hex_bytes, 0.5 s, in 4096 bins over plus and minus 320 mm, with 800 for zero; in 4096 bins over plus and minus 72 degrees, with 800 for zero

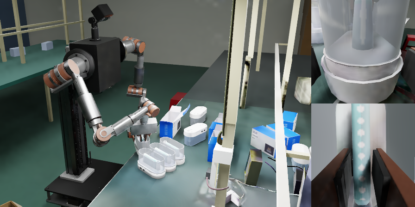R -74 825 1668, -6 91 40, 98 -2 19, 18. L -93 873 1766, 18 5 -98, -98 0 -18, 72. Camera 906, 0 34 94, 100 0 0

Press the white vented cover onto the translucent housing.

7F78028027FC7FD7FDFFF7EC8077F78027CE800000
